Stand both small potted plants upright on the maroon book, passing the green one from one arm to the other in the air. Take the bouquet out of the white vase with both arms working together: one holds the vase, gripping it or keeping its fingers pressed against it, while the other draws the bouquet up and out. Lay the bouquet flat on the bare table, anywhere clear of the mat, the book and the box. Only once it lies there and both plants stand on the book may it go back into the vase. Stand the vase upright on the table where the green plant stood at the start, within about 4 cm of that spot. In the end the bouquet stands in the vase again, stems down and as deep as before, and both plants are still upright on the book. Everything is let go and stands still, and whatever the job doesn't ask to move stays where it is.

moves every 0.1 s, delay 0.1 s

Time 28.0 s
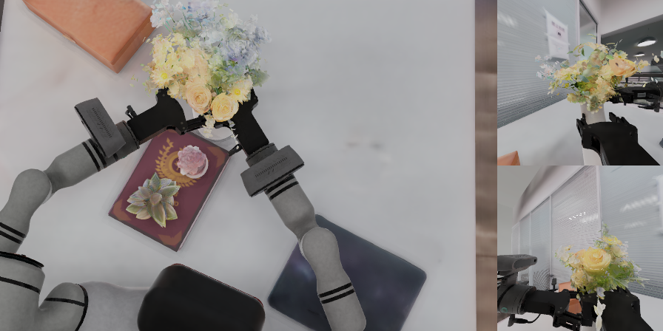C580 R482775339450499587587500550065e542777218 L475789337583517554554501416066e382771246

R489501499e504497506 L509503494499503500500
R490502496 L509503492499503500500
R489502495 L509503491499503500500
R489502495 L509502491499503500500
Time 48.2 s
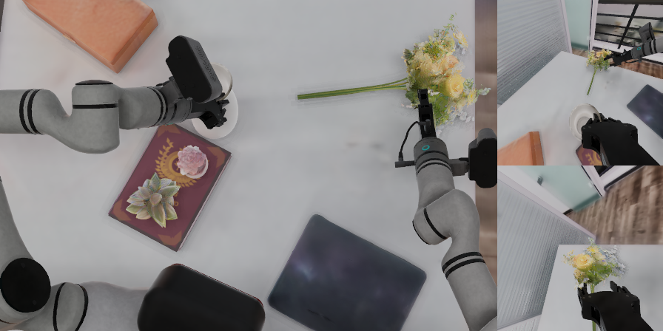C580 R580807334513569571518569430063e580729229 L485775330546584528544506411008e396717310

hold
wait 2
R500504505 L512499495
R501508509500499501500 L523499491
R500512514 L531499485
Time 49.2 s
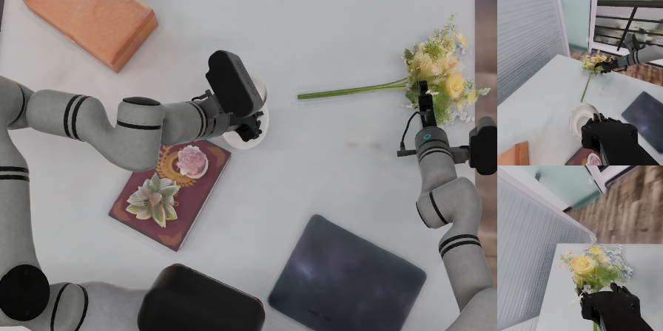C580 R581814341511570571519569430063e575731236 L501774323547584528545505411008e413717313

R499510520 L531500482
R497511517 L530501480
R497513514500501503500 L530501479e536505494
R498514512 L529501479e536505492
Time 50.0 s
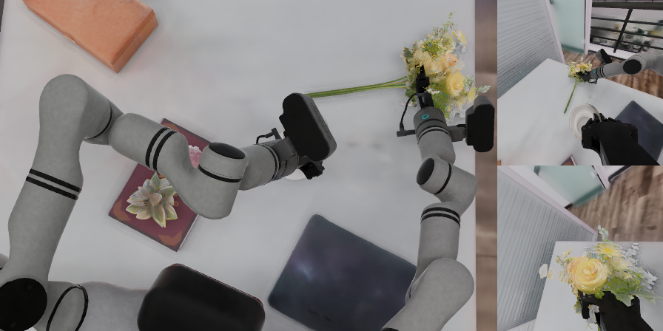C580 R583823352510569572519569430063e561744247 L526773307547584528545505411008e442716308

R494508507 L527502477
R494505504 L526503477
R496502502 L525502478
L516502485
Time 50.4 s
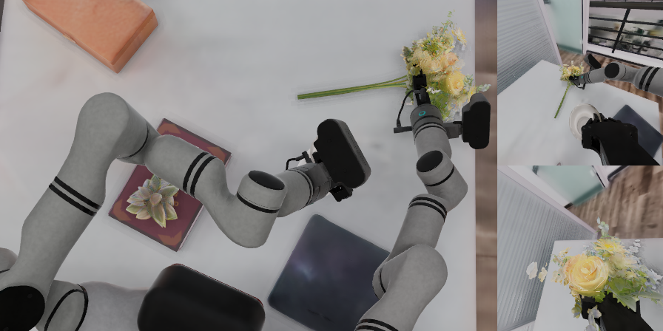C580 R582826354509569572518570430063e552746253 L539774297546584528545505411008e455716301

L511507489e511507491
L509511493e510510492
L509511491
L508508492
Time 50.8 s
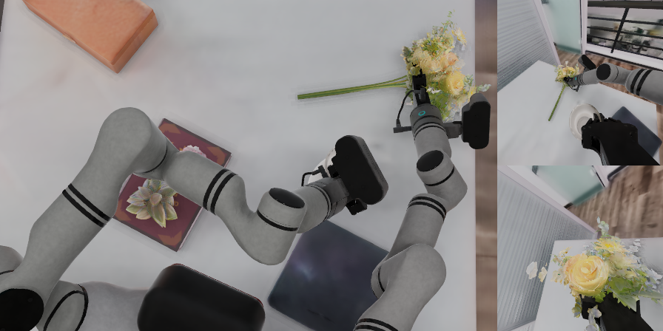C580 R582826354509569572518570430063e551746253 L543776294546584528544505411008e460717297

L504508496
L501509499
L499509501
L499508501
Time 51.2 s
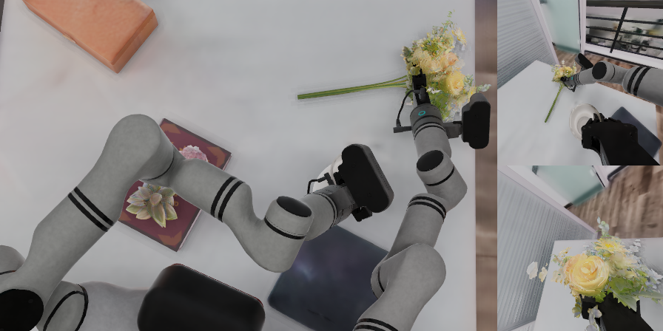C580 R582826354509569572518570430063e551746253 L545779292547584528544505410008e462719295

L499508501
L499508500
L498507501
L499505501
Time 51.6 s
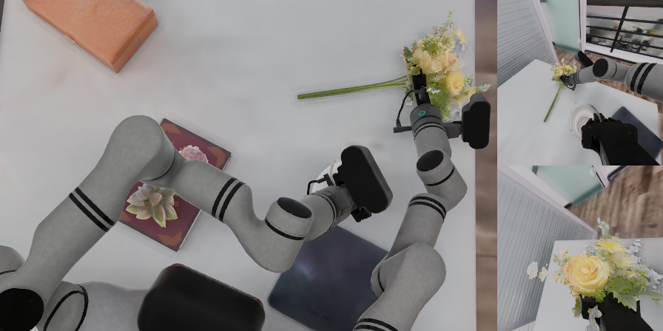C580 R582826354509569572518570430063e551746253 L545781292547584528544506410008e462720295

L499503500
L499502501
L498502501
L498502501
L498502501
hold
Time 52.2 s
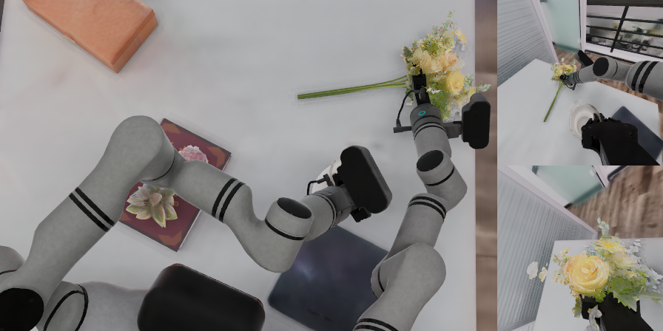C580 R582826354509569572518570430063e551746253 L545782292547584528544506410008e462720295

hold
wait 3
R500500500500500500460 L500500500500501500529
R500500500500500500460 L500500500500501500529
R500500500500500500460 L500500500500500500522
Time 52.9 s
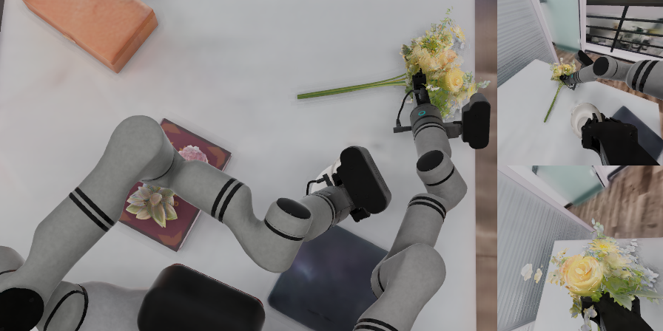C580 R582826354509569572518570430053e551746253 L545782292547584528544506410031e461721295

R500500500500500500460 L500500499500500500505
R500500500500500500460
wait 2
R501490502499499501490 L500492500
R500489500500500500490 L500492500
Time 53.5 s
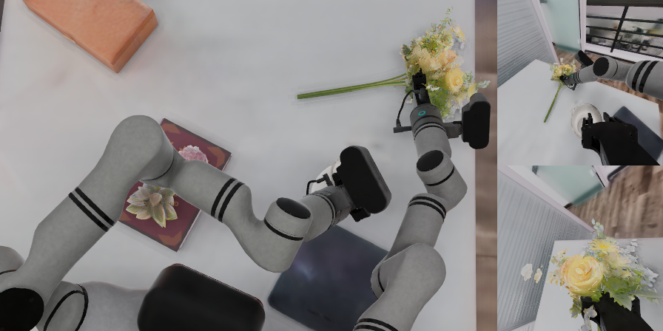C580 R582825354508570571517569430053e553745252 L544781292547584528543506410036e461720295

R502481500e537490479 L500486502
R501469497e551477473 L499474501
R502456494500498497490e548464476 L501462502
R508469493500499496490e527474487 L501476502
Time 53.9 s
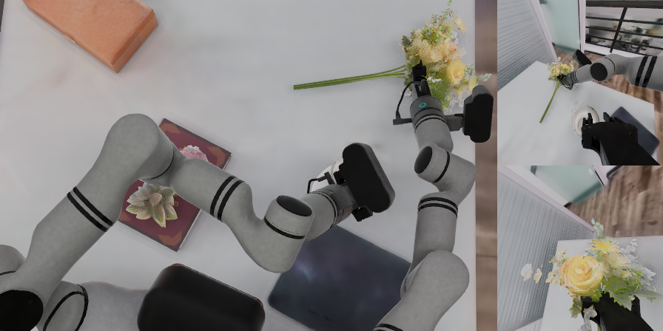C580 R580816355508570571515570430053e561740249 L544774292547584528543506410036e462716295

R511486498501499496490 L500492502
R503500499
hold
hold
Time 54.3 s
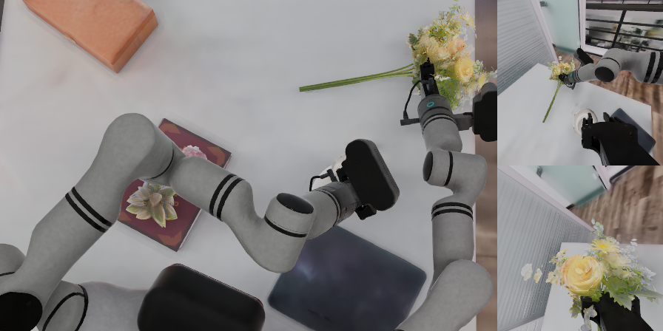C580 R582811354509569572518569431053e567735246 L545770292547584528543506410036e462713295

hold
hold
hold
hold
R497489498503498499490 L494500501500502499529
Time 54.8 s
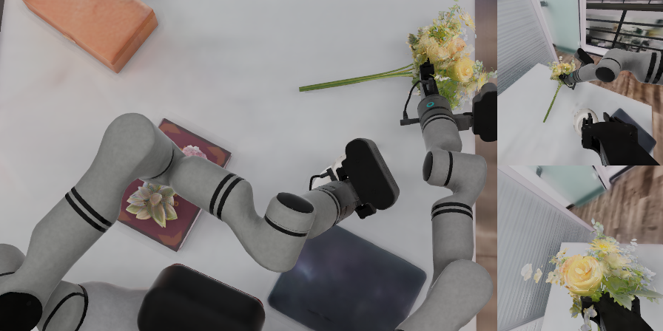C580 R582811354509569572518569430053e567734245 L545770292547584528544506410036e461713295

R494478495505496497490 L488500502499504498529
R495470493507495494490 L482500505499505498518
R496466493508494492490 L480500506500506497500
R494465493508492491490 L479500506500506497500
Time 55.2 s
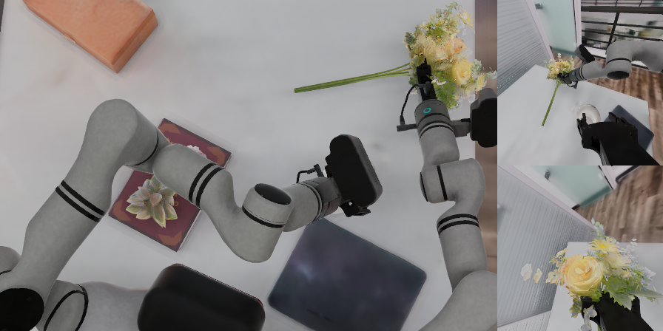C580 R578802352508563577523574437053e573729240 L539769293551583525537505407064e455715300

R494467492508493492490 L479500507499506497500
R495470490507494493490 L479499506499506497500
R494471490507495494490 L479500506499505497500
R494469491507495494490 L480500505499506497500
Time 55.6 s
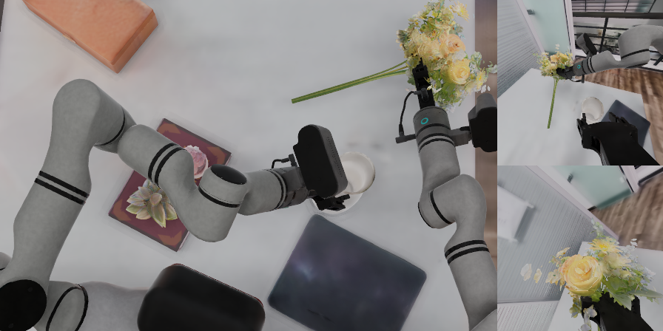C580 R574788350505553585536578449053e579728231 L531769295556580520529504404064e443718307

R493471491507495494490 L479500506499506497500
R493470491507495494490 L479500506499506497500
R492470491507494494490 L479500505499506497500e467516506
R493469491508495494490 L478500505499505497500e467517504
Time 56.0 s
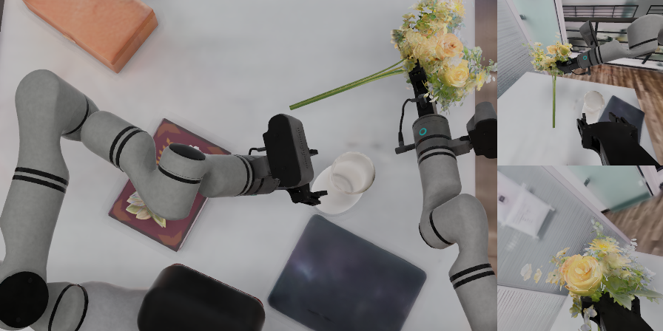C580 R570775347502543590546580461053e582728223 L523768297561578513519502402064e430722312

R492469491508495494490 L477502505499505497500
R491471491507494494490 L478501505499506497500
R492470491507494494490 L479500505499506497500
R491469490508494494490 L479500505499505497500
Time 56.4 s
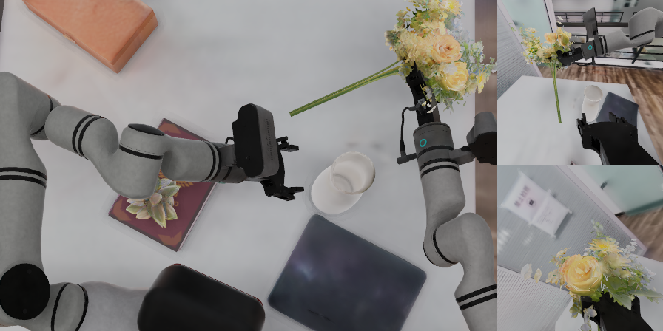C580 R566762343497532595556579474053e584728216 L514768299565575507509502400064e416728312

R490470489508494493490 L478501505499505497500
R490471488507494492490 L478501505499506497500
R489470488508494492490 L478501504499505497500
R489470487508494492490 L478500504498505497500
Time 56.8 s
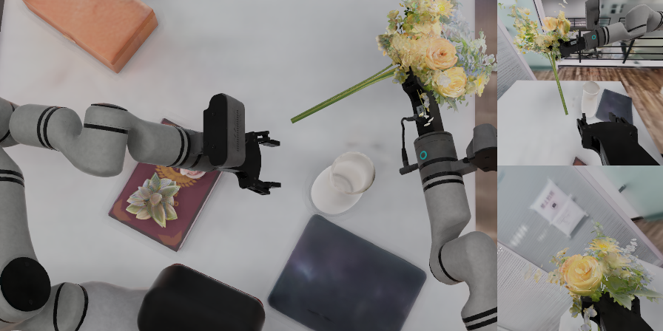C580 R561749339492522597565575489053e585726209 L505768300569573501499502400064e403732310

R489473486507493492490 L479500504499506498500
R489472486508493491490 L487501504
R489472485508494490490 L496501501
R488475483507493490490
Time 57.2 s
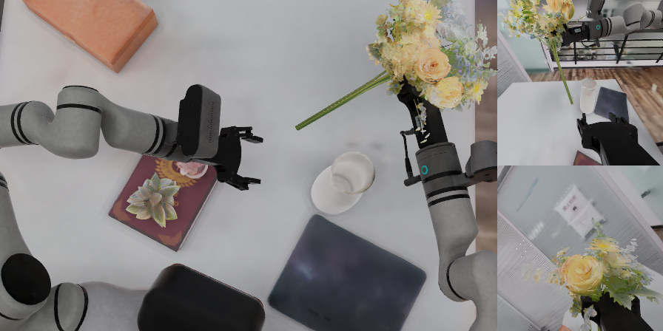C580 R557736334484512598574567504053e586724202 L499768302570571496493501400064e394734307

R488475482508493489490
R488476480508493488490
R486478479507493488490
R487479478507494487490
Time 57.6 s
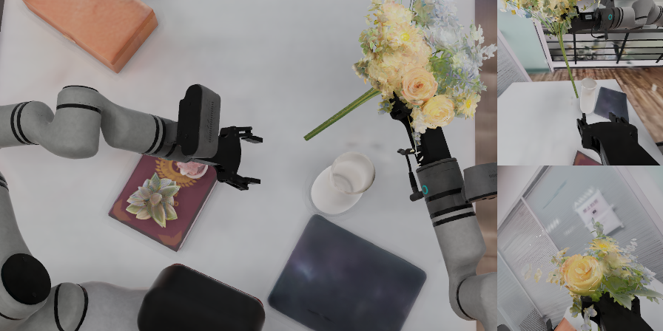C580 R551725326475504597583553519053e586721195 L499768302570571496493501400064e394734307

R487481477508493486490
R487484475507493485490
R488486474507494485490
R492493484504497491490e496500487
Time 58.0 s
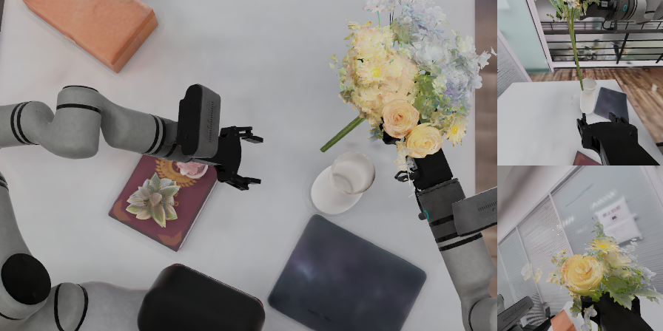C580 R545716317466499594589531533053e584718187 L499768302570571496493501400064e394734307

R494497486503497493490
R492494483505497489490
R491495483504497490490
R496499490501498494490
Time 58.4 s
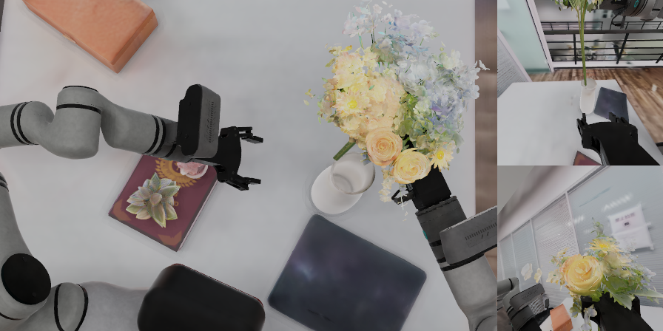C580 R542713310461498592591517539053e582718182 L499768302570571496493501400064e394734307

R498500492501498496490
R497498491502499495490
R497499491502499495490
R497500492501499496490
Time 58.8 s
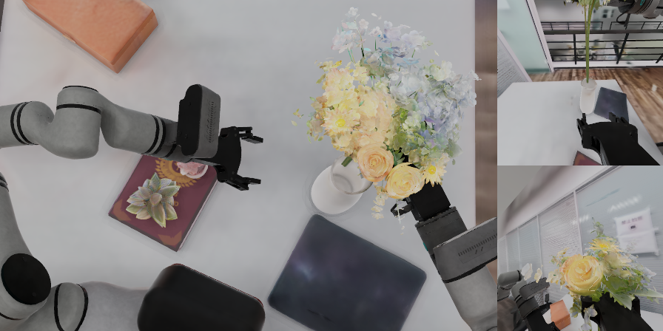C580 R540712305458498591590508542053e581717178 L499768302570571496493501400064e394734307

R498500494501499496490
R497500494501499496490
R497499494501499497490
R497499494501499497490
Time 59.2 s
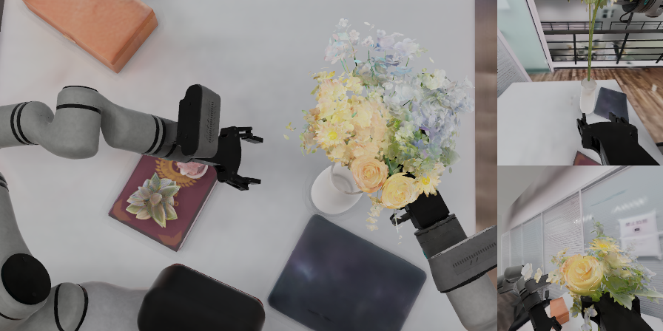C580 R539712303457499590590503543053e580716176 L499768302570571496493501400064e394734307

R498500496
R499501498
hold
hold
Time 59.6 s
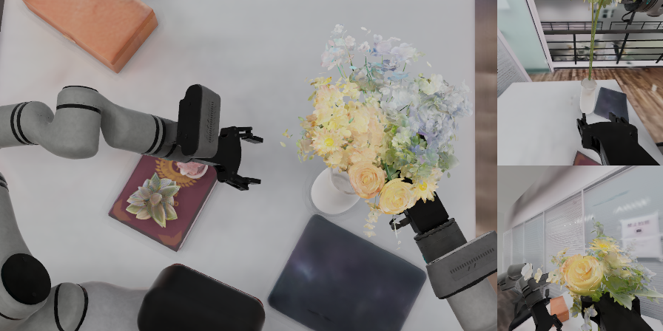C580 R538712302456499590590501544053e579716175 L499768302570571496493501400064e394734307

hold
R499510498501500499490
R499520496502500498490
R500527497
R500528499
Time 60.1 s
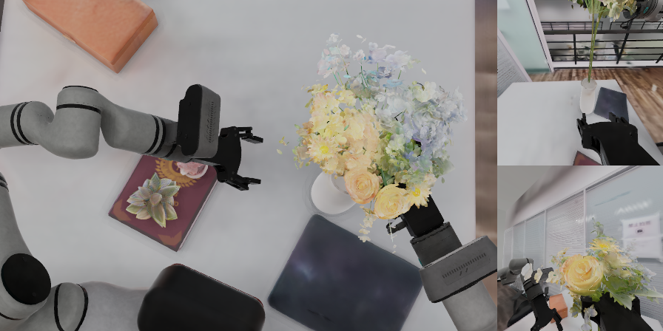C580 R538717301456499590590498544053e579721174 L499768302570571496493501400064e394734307

R500530500
R501532501
R501533501
R501533500
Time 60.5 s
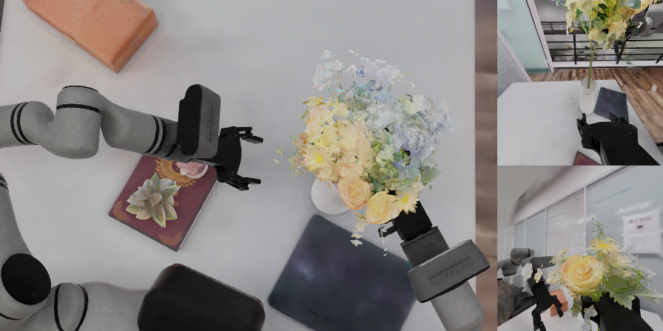C580 R538731301456499590590498544053e577732174 L499768302570571496493501400064e394734307

R501533500
R501533501
R501532501
R500532500
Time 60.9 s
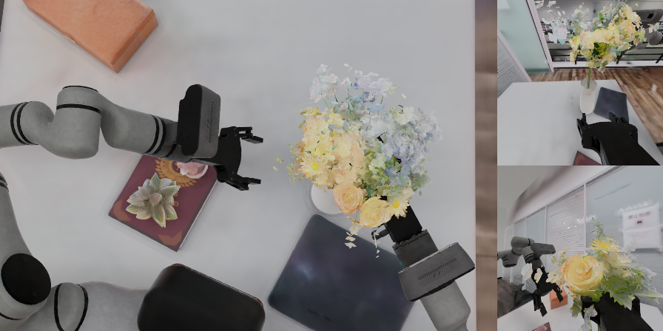C580 R538744301456499590590498544053e573743174 L499768302570571496493501400064e394734307

R500533500e483530501
R500533500e482529503
R500532501
R499528500
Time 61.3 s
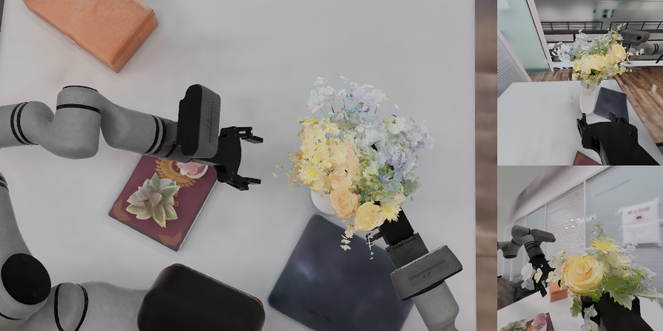C580 R538758301456499590590498544053e568753175 L499768302570571496493501400064e394734307

R499518500
R499515500
R499515500
R499515501
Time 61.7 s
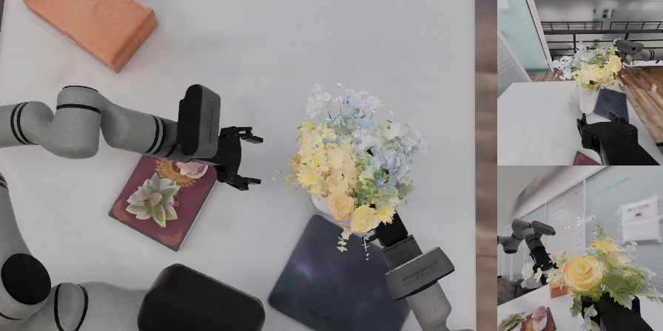C580 R538766301456499590590498544053e564758176 L499768302570571496493501400064e394734307

R499507501
R499506500
R499506500
R499508500
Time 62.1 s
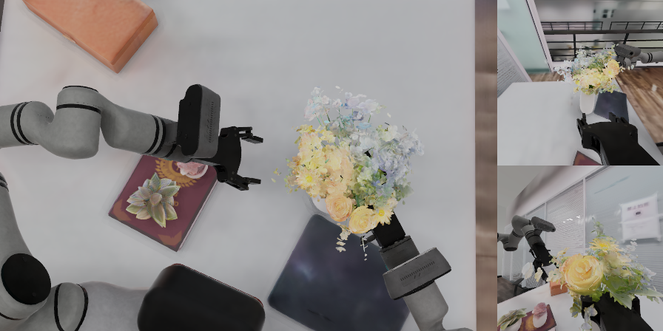C580 R538770301456499590590498544053e562760177 L499768302570571496493501400064e394734307

R499508500
R499508500
R499507501
R498504501
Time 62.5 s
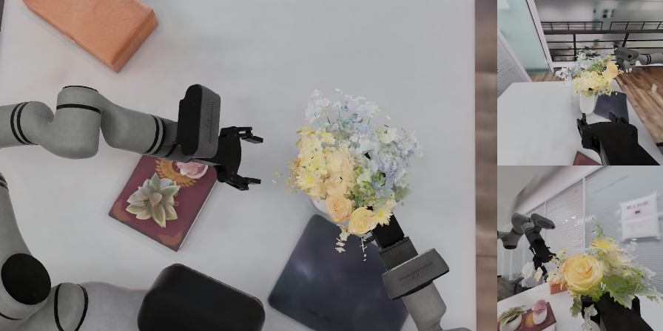C580 R539773301457499590590498543053e561761177 L499768302570571496493501400064e394734307

R498501500
hold
hold
hold
R499500500500500500514
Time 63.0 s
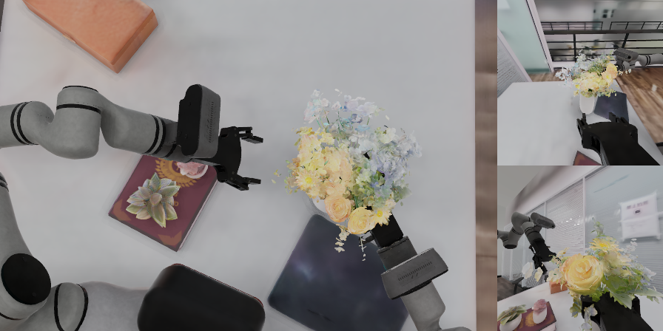C580 R538774301457499590590499543053e561762177 L499768302570571496493501400064e394734307

R499500500500500500511
R504500491500500500510
R509501482
R514501476
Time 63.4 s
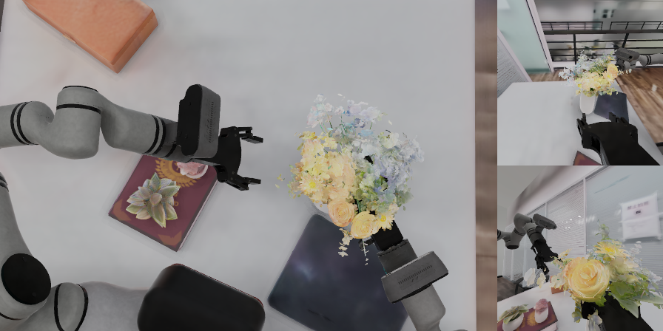C580 R539773299456498590590498544063e561761176 L499768302570571496493501400064e394734307

R516502473
R517502472
R516502472
R516502472
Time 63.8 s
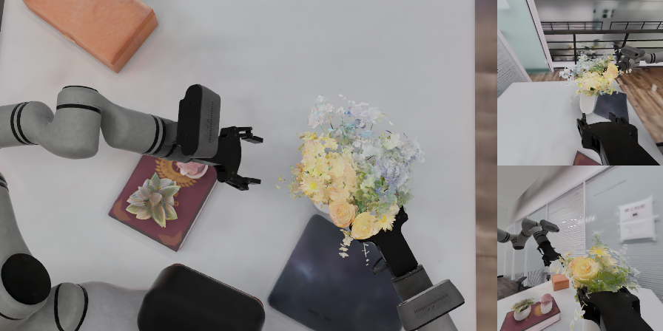C580 R544773288456498590590498544063e559758169 L499768302570571496493501400064e394734307

R516502472
R516502472
R515502472e494495490
R514502475e495497492
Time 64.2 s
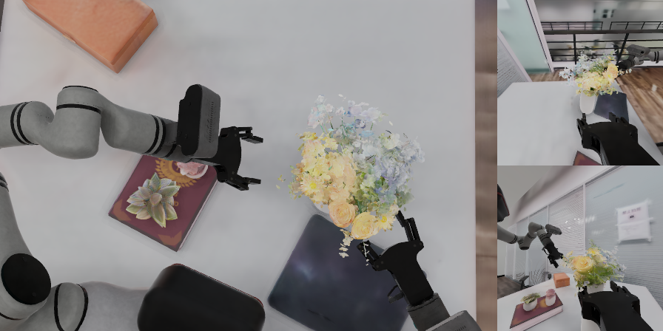C580 R550773276456498590590498544063e558754164 L499768302570571496493501400064e394734307

R511502479
R510501483
R507500490
R505501492
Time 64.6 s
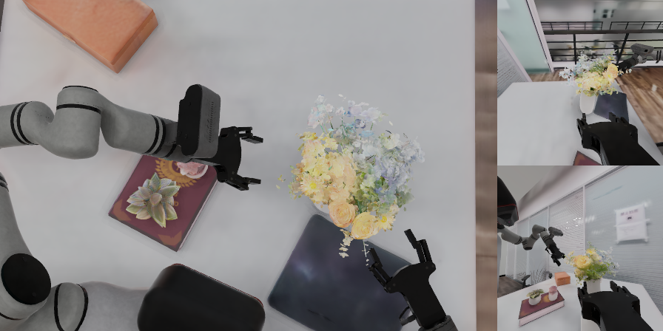C580 R554774268456498590590499544063e556752161 L499768302570571496493501400064e394734307

R505501491
R506501491
R506500492
R506501493
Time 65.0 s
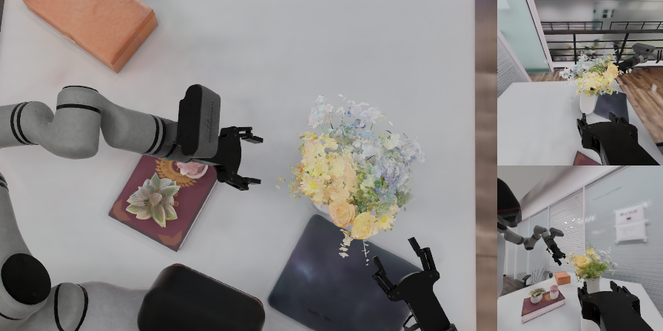C580 R555774265456498590590499544063e556752160 L499768302570571496493501400064e394734307

R505501493
R505500493
R504500495
R503501498
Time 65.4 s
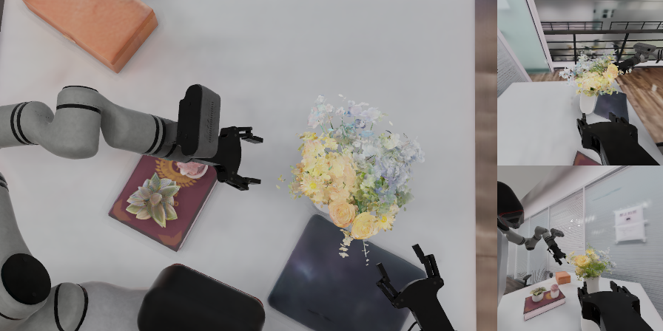C580 R556774263456498590590499544063e556751160 L499768302570571496493501400064e394734307

R502501499
hold
hold
hold
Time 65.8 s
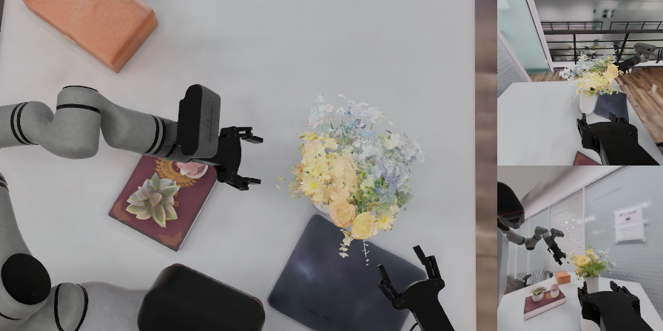C580 R557774262456498590590499544063e556751160 L499768302570571496493501400064e394734307

hold
hold
hold
hold
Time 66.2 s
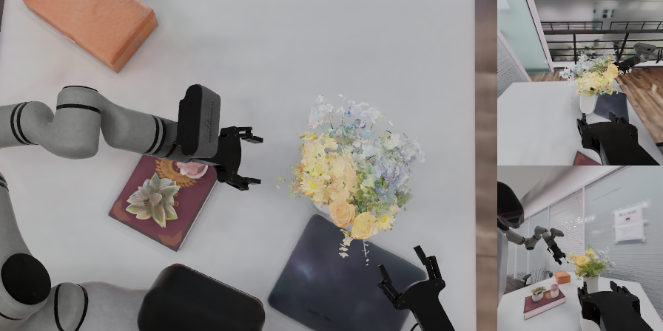C580 R557774262456499590590499544063e556751160 L499768302570571496493501400064e394734307

hold
hold
hold
hold
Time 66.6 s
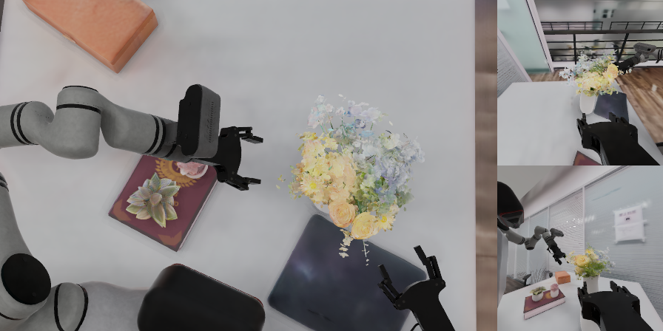C580 R557774262456499590590499544063e556751160 L499768302570571496493501400064e394734307

hold
hold
hold
hold
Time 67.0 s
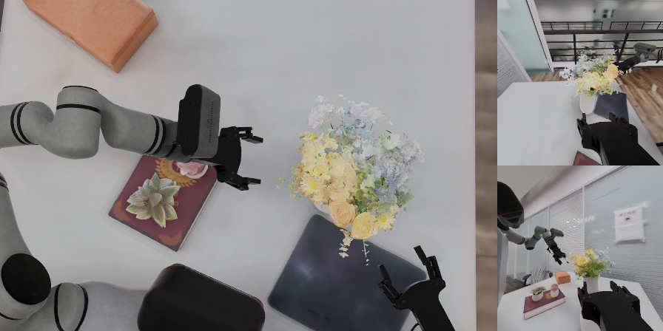C580 R557774262456499590590499544063e556751160 L499768302570571496493501400064e394734307

done
